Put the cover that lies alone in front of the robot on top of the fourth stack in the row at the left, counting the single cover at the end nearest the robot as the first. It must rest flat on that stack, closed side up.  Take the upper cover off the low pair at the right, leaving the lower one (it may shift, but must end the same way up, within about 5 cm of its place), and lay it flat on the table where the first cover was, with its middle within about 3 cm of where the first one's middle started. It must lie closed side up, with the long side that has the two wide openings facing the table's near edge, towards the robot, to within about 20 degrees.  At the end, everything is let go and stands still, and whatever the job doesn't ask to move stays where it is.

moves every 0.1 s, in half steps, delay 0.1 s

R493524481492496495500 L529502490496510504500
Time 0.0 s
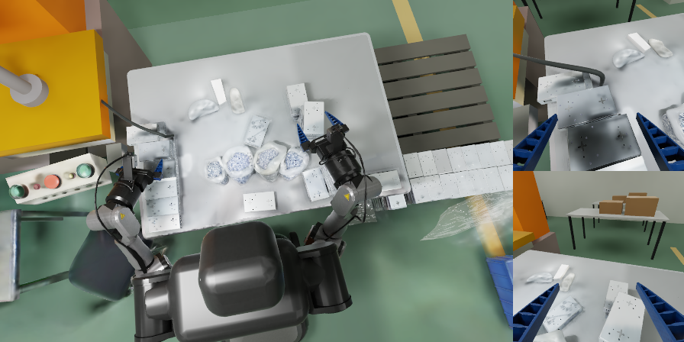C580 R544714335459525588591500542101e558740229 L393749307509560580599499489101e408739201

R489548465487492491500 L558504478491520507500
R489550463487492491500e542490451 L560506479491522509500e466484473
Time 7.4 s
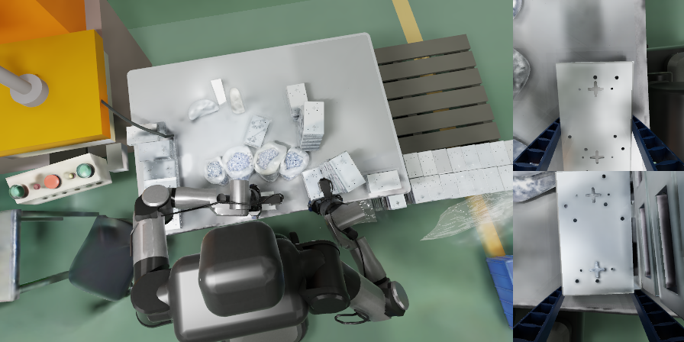C580 R566793270493595529597500524080e592711191 L500791267525597502509500400079e421708261

R501476484 L492450505
R497464486 L485440507
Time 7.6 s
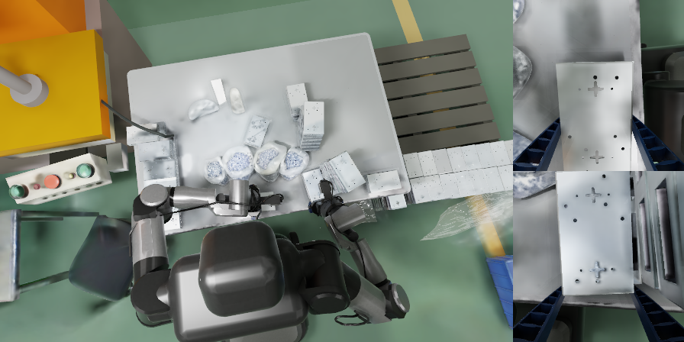C580 R566792269493596529597500524080e592710190 L500788266525597502509499400079e420707261

R499450492 L473432510
R498442498 L467426511
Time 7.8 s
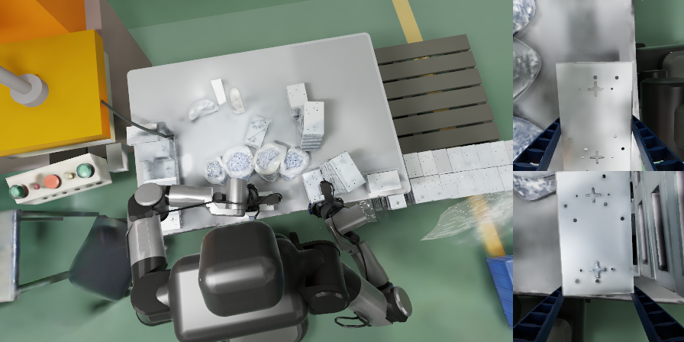C580 R566788267493596529597500524080e593708189 L497782267525597501509499400079e417703262

R500464502 L479454512e477458510
R502488502 L497482508e495476508
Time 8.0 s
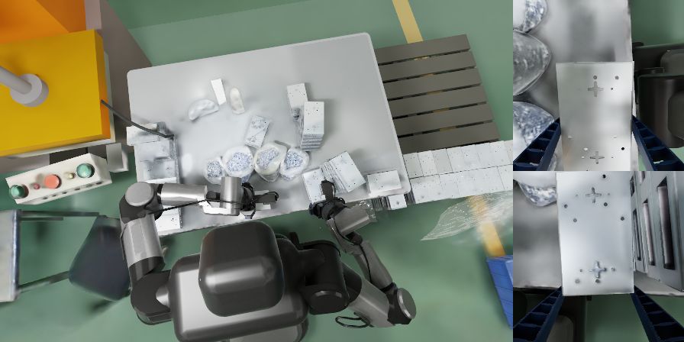C580 R565782267493595529597500524080e594706189 L494776267525597502509499400079e414699263

Re508490505 L500496502
hold
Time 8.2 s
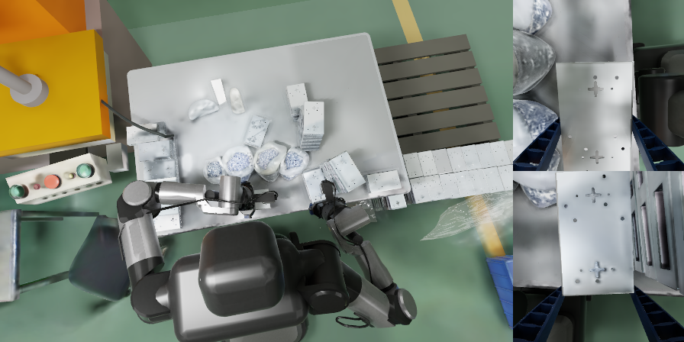C580 R566782267493595529597500524080e594705189 L494774268525597502509500400079e413697263

hold
hold
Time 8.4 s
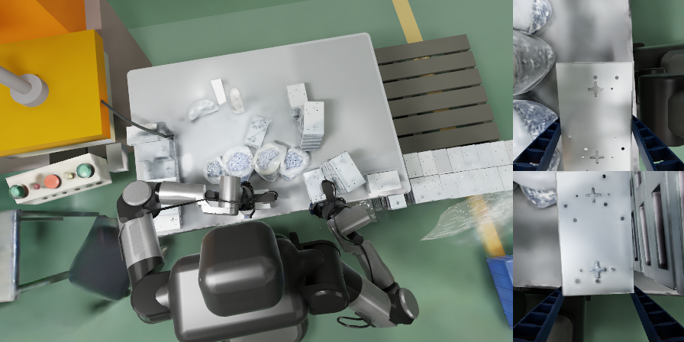C580 R566782267493595529597500524080e595704189 L494774268525597502509500400079e413697263

hold
R488500499500488500490 L471492508
R474500498500476500490 L443486514
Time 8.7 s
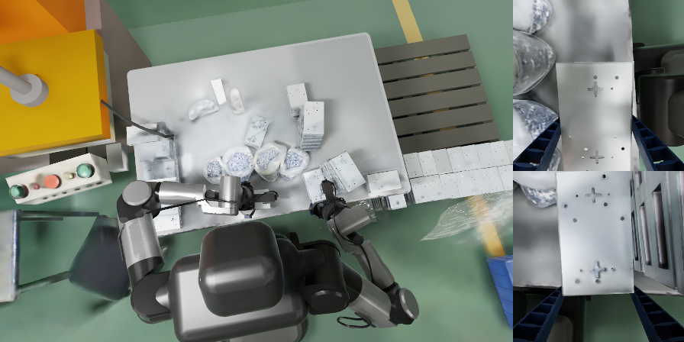C580 R565782267493595529597500526080e595704189 L493774268525597502509500400079e412697263

R474500498500478500490 L441486515
R474498500500478500490 L443486512
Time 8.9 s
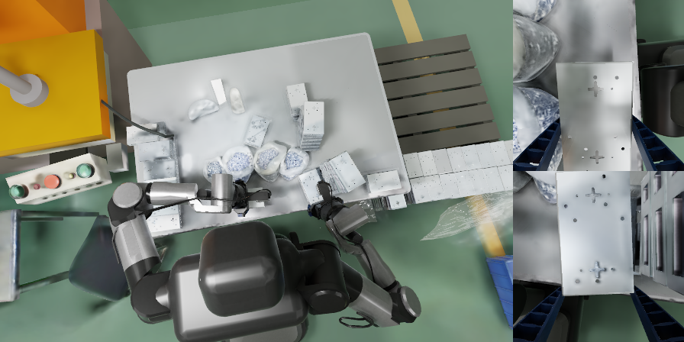C580 R563782267490596528594500534080e596703191 L486773270525597502509500400079e406694262

R470498500500474500490e520484526 L439484513
R472498500500476500490e520482526 L443486516e450470478
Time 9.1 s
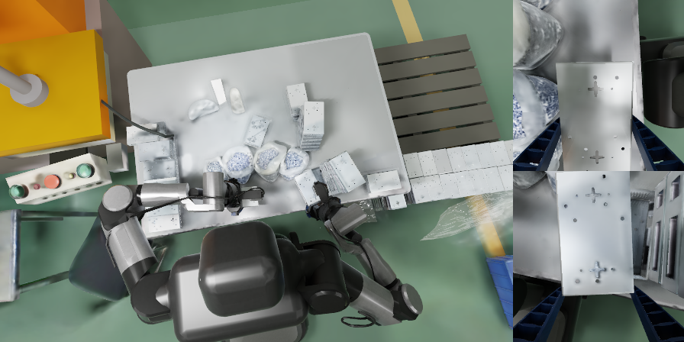C580 R560782266488596527591500542080e598702192 L480771271525597502509500400079e401692259

R474500498500476500490 L443486514e452470476
R472498498502474500490 L435484515
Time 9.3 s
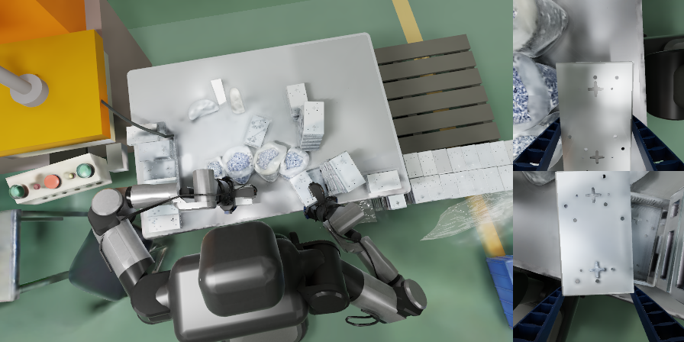C580 R557782266486596526587500550080e600701195 L474770272525597502509500400079e395689257

R474498498500476500490 L441484515
R472500500500476500490 L443486516
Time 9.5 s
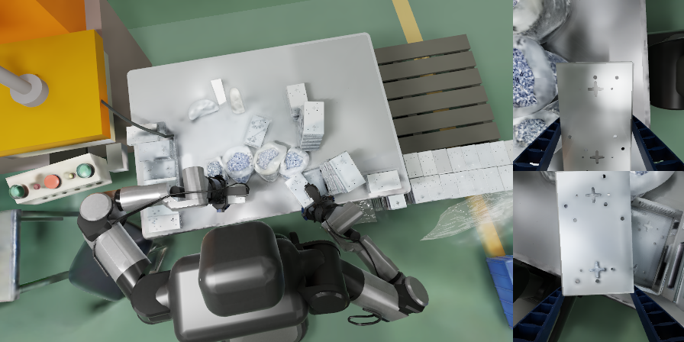C580 R554781266483596524582500557080e601700197 L467768274525597502509500400079e390686254

R472500502500474500490 L438488517
R474500500500476500490 L443490516
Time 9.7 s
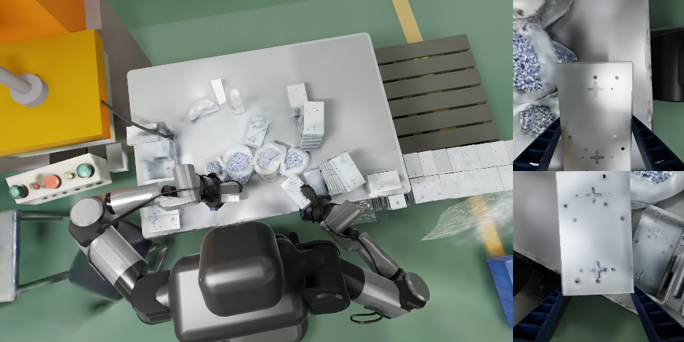C580 R551781266481596523576500565080e602700200 L461766275525597502508500400079e386684250

R474500502502476500490 L440490517
R470500502500474500490 L436490521
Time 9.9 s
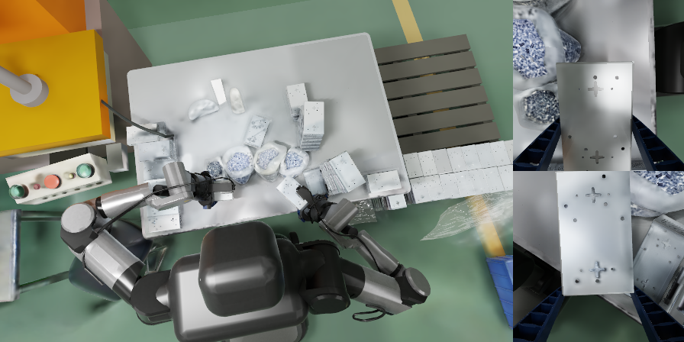C580 R549781266479596521570500571080e603700203 L455765277525597502508500400079e382682247

R474500502500476500490 L440492521
R476502504500476500490 L442494520
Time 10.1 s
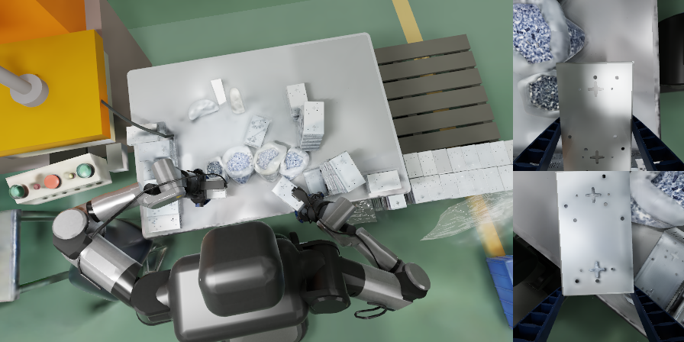C580 R545781265477595519563500578080e603701206 L448764279525597502508500400079e379680243

R472504504500476500490 L436494523500496500490e477500466
R476502504502478498490 L440494523e480502470
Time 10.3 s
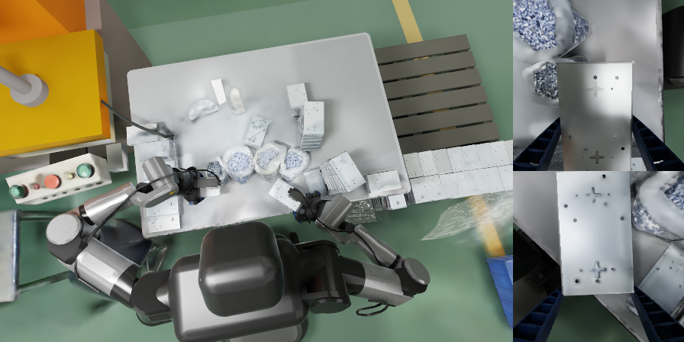C580 R542782265475595517556500583080e604701209 L442764281525597502508500400079e377679241

R474504504500476500490 L442498522
R471504506500474500490 L436498525
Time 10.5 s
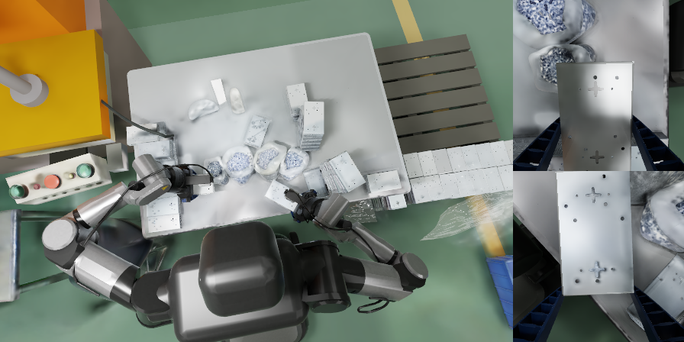C580 R540782266474595515549500587080e603703212 L436763283525597502509500400080e375679238

R475504508502476498490 L440498523
R473504508500476498490e498504546 L442500524
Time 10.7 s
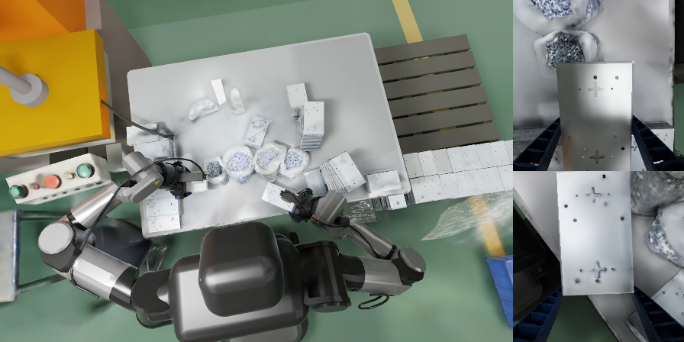C580 R537783266473595512540500591080e603704216 L429763286525597502509500400080e374678236

R471506508500474500490e498504552 L436502527
R477504510502476500490 L440502525
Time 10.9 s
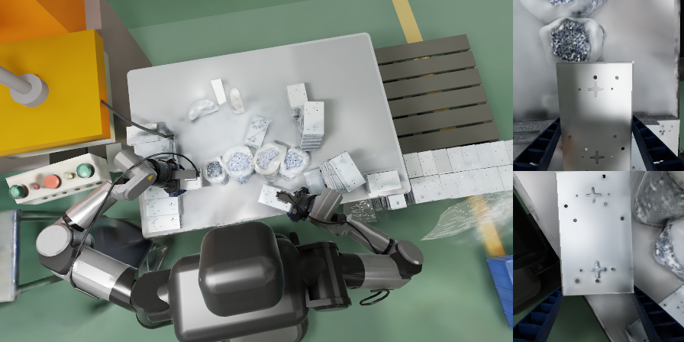C580 R533783266472595509532500595080e603705220 L423763288525597502509500400080e373677235

R475506510500478500490 L442502526
R471508510500476498490 L438504527500496500490
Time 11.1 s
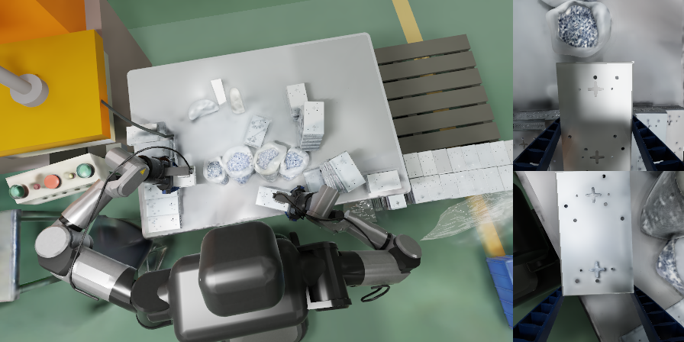C580 R531784267471595507523500597080e602706224 L417763291525597502509500400080e373677234

R471506510502478500490 L442504528
R469506510500476500490e490504547 L444504526
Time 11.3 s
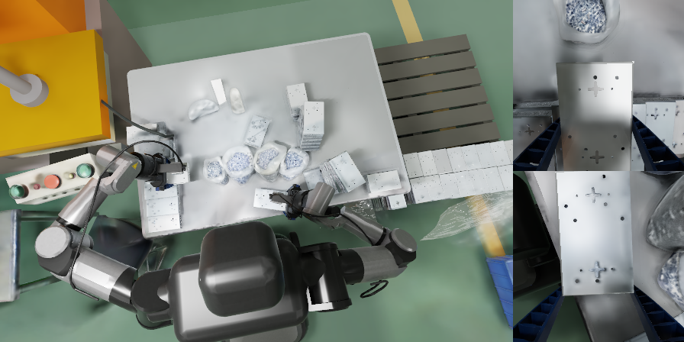C580 R528784268471596505514500599080e601708228 L410763294525597503511500401080e373678234

R471506508500476500490e488502553 L444504526
R477504512502478500490 L448504524
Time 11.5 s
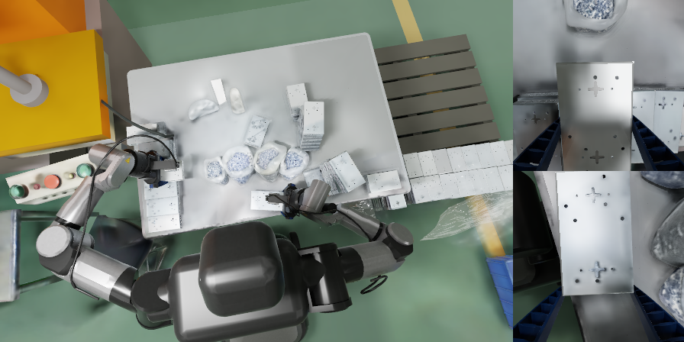C580 R525785268470595501506500600080e599709233 L404763297525597503511500401080e373678235

R487504509500488500490 L471504516
R483510509500488500490 L481512511
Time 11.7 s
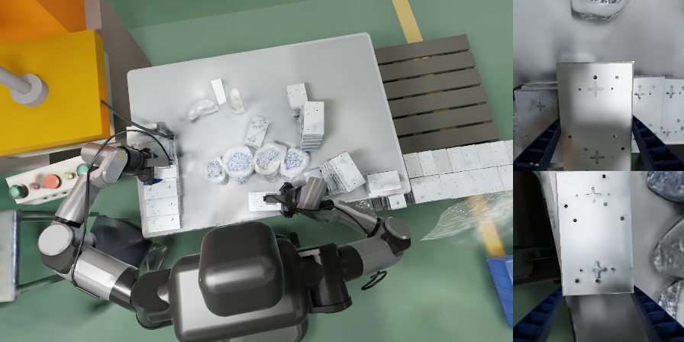C580 R523786269470595500499500600080e598709236 L399764299525597503511500401080e374679235

R477516506500484498490e483506535 L481516511
R475516506500484500490e485504537 L481518509
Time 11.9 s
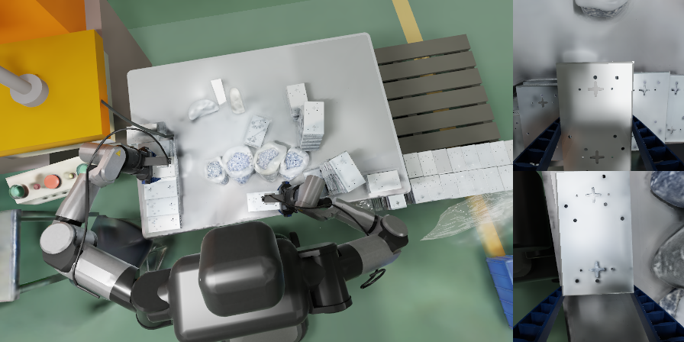C580 R521787269470595498494500600080e597710238 L397765300525597503511500401080e374680236

R483512509502488500490 L485516507
R490514505 L492516503
